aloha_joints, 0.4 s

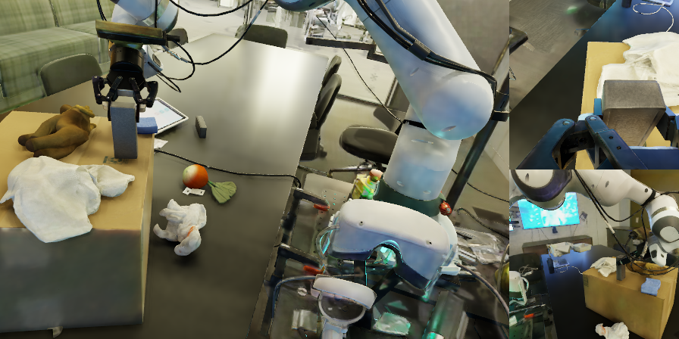R joints -7 49 -6 -71 46 76 40, 611 73 366, -41 75 -51, 87 49 1, 49. Camera 193 678 690, 16 -85 -51, -95 -28 16
[-0.122, 0.859, -0.109, -1.232, 0.801, 1.330, 0.696, 0.58]

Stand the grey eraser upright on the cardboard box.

[-0.140, 0.908, -0.103, -1.166, 0.803, 1.294, 0.718, 0.11]
